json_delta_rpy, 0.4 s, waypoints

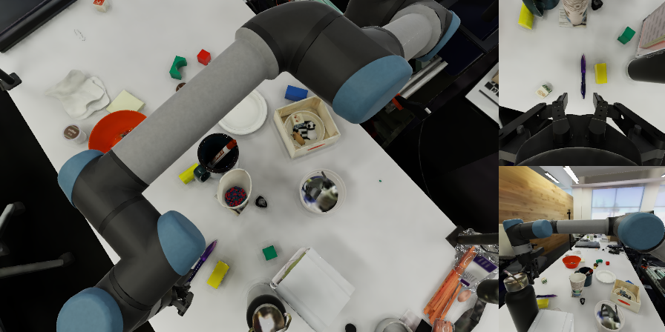R 799 246 120, -16 -1 -99, -29 96 3, 49. Camera 646 306 806, -18 -22 -96, -79 61 0

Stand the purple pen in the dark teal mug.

{"arm": {"position": {"x": 3.6, "y": -0.9, "z": -16.9}, "rotation": {"roll": -2.2, "pitch": 0.4, "yaw": 0.5}}}
